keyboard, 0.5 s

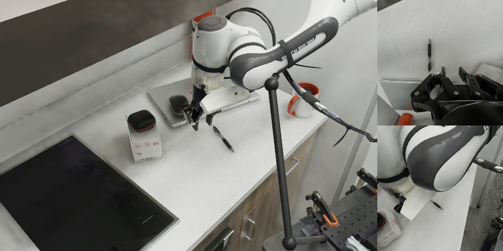R 40 717 845, -5 99 10, -87 1 -49, 40. Camera 812, 0 65 76, 100 0 0

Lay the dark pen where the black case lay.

> d37 f16 w5 i1 e2 j2 x1
